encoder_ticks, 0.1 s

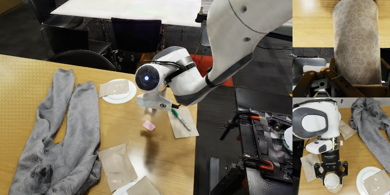R joints 35 43 -40 -120 -40 146 127, 558 -172 105, 0 -72 -70, 100 0 0, 72. Camera 472 428 646, 17 -67 -73, -97 -24 -1
2448,2535,1593,685,1597,3706,3487,72

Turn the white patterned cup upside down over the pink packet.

2443,2536,1599,686,1602,3711,3485,32
